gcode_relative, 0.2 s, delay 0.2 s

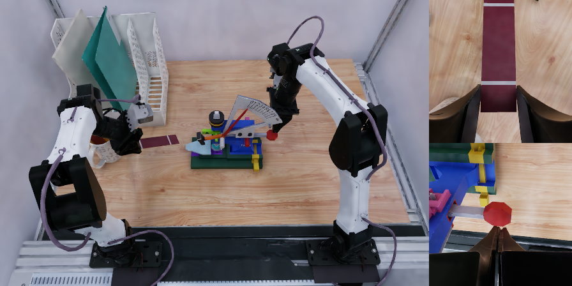R 335 -133 154, 1 13 -99, -2 -99 -13, 0. L 289 283 141, 25 -60 -76, -92 -38 0, 35. Camera -200 51 920, 53 0 -85, -1 -100 -1

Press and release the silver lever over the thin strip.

T2 G91 G1 X11.5 Y-3.9 Z-16.2 A-3.0 B-0.1 C-4.5 S0.0
